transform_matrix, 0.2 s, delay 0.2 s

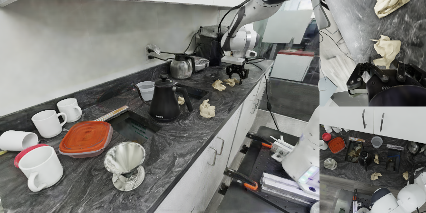R 412 -486 10, -2 -1 -100, 97 -25 -2, 76. Camera 134 575 402, 59 -64 -50, -75 -66 -4
matrix: 0.253 0.967 -0.020 0.412 0.967 -0.254 -0.011 -0.486 -0.016 -0.016 -1.000 0.010; gripper: 0.076

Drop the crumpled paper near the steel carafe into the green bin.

matrix: 0.254 0.967 -0.002 0.415 0.967 -0.254 0.003 -0.486 0.002 -0.003 -1.000 0.011; gripper: 0.026
